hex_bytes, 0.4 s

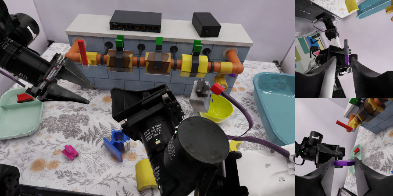R -35 267 280, -31 -10 94, 43 87 23, 38. L -118 287 306, 77 63 -5, 34 -35 87, 31. Camera 519, 3 69 72, 100 -4 0

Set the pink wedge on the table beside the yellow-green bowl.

9AAAAD76A9CE67535BFFFAA36908D6A30D65944873
